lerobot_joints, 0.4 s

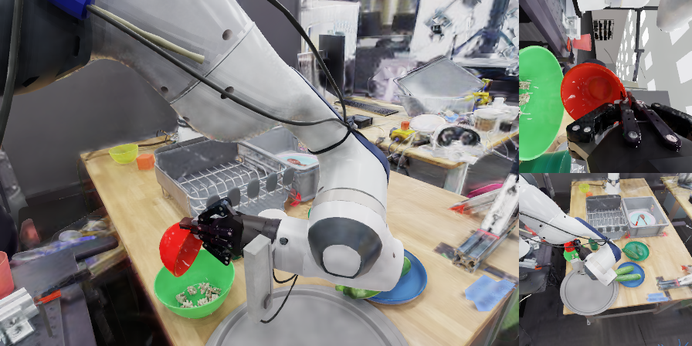R joints -37 55 7 -90 26 57 -71, 378 -72 192, -57 82 2, 1 -2 100, 6. Camera 231 -523 502, 51 75 -43, 81 -59 -6
{"j1.pos": -36.7, "j2.pos": 54.6, "j3.pos": 6.9, "j4.pos": -89.5, "j5.pos": 26.4, "j6.pos": 57.2, "j7.pos": -71.4, "grip.pos": 6}

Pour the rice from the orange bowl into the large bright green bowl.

{"j1.pos": -37.5, "j2.pos": 54.3, "j3.pos": 7.6, "j4.pos": -89.9, "j5.pos": 26.5, "j6.pos": 57.1, "j7.pos": -70.8, "grip.pos": 0}
